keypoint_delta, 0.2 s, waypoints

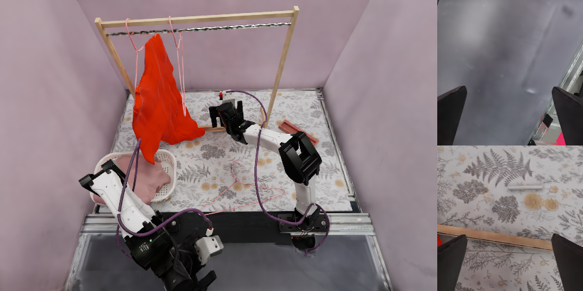R 17 813 652, -17 42 89, 98 -4 21, 92. L -72 773 12, 58 82 -3, 43 -34 -84, 93. Camera 961, -1 86 51, 100 2 0

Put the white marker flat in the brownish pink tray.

R505511532492515489501522493
